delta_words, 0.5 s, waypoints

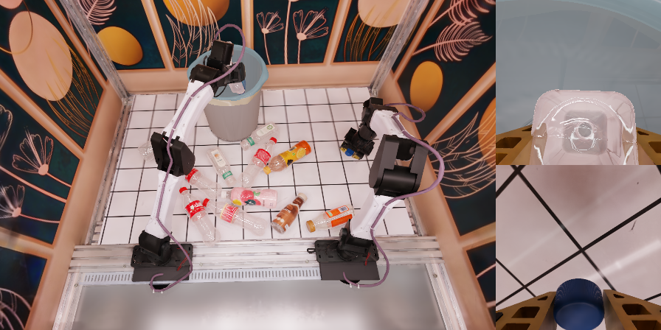R 356 874 540, -9 99 10, 81 13 -57, 29. L -75 699 783, 18 61 77, 98 -19 -8, 51. Camera 952, -2 87 49, 100 3 0

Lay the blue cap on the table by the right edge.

R right 23 down 59 away 3 tipnear 7 cw 7 tipright 5 close 29 L right 4 down 77 away 12 tipnear 8 cw 7 tipleft 2 close 40
